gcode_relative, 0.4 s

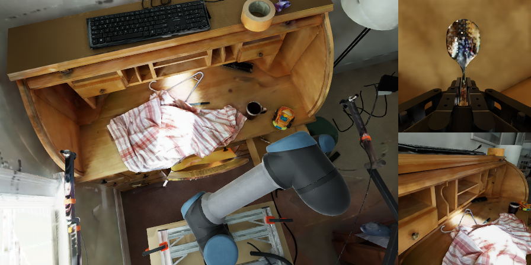R 354 -480 83, 29 29 -91, -70 72 0, 7. Camera 153 36 1260, 32 -9 -94, -26 -96 0

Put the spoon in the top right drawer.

G91 G1 X5.2 Y-3.8 Z-9.5 A0.0 B0.0 C0.0 S0.0
